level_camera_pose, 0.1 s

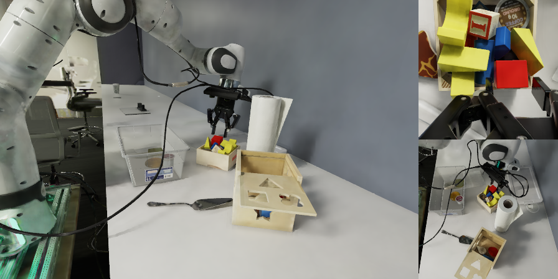R 53 252 859, -15 98 -12, -90 -9 43, 51. Camera 351, 1 31 95, 100 -4 0
R513563465485598488410491543051

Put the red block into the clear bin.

R513566464486598490409491541051
